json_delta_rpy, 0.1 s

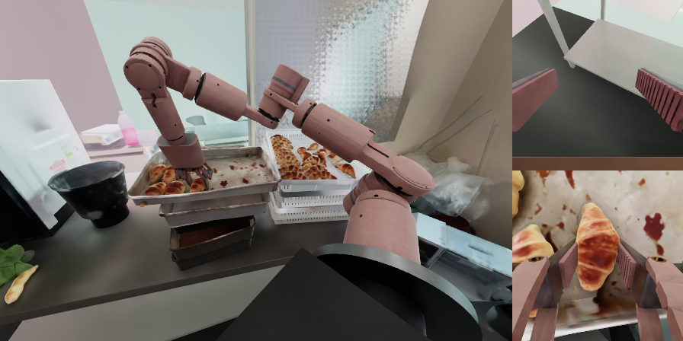R 488 -223 265, 29 -28 -91, -69 -72 1, 38. L 571 466 -172, 73 3 -68, 3 -100 -1, 81. Base. Head -44 29. Camera 37 -34 567, 63 -61 -49, -70 -72 0

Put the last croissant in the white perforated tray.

{"right": {"position": {"x": 1.5, "y": -0.2, "z": 4.4}, "rotation": {"roll": 0.2, "pitch": 0.0, "yaw": -0.1}, "grip": 0.45}}
